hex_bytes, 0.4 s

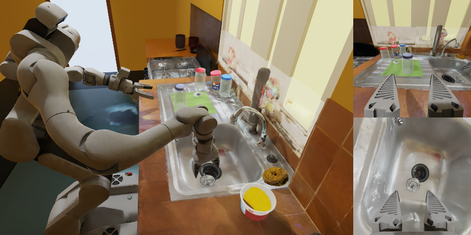R 132 734 654, 14 97 18, 92 -19 33, 98. L -145 574 1098, 92 36 14, 15 -2 -99, 119. Camera 858, 0 56 83, 100 0 0

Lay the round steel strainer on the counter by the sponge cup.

7FC7FD86283E7D57A22D580080080080080080001A
